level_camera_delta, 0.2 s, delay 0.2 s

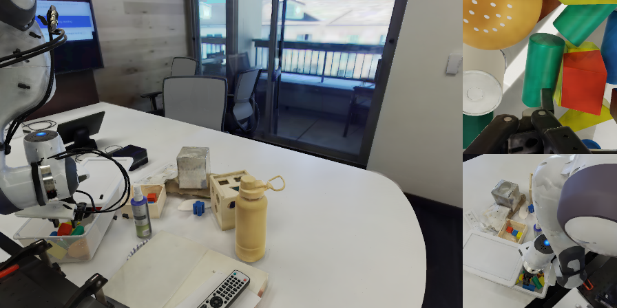R -525 582 699, -18 96 20, -98 -16 -12, 49. Camera 648, 0 44 90, 100 1 0

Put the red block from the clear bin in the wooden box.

R496516493500500500499
